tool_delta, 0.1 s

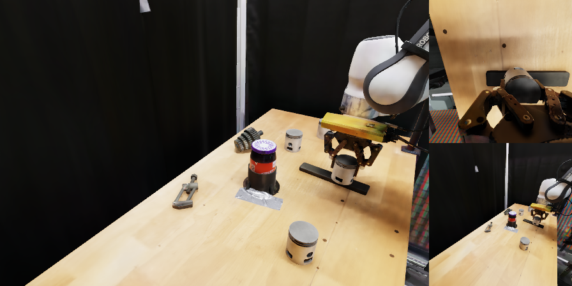R 358 422 599, 0 100 -1, -75 1 66, 58. Camera 475, -1 48 88, 100 3 0

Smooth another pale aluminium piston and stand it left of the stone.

R496463508503499500459
